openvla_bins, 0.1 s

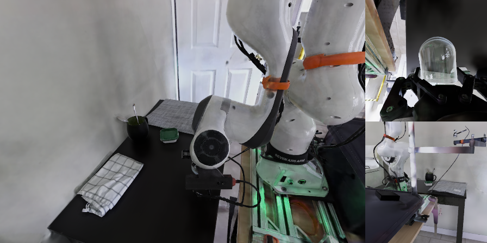R 76 132 678, 6 24 97, -100 0 7, 88. Camera 572, -3 -83 -56

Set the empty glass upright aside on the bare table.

128 128 128 128 128 128 255
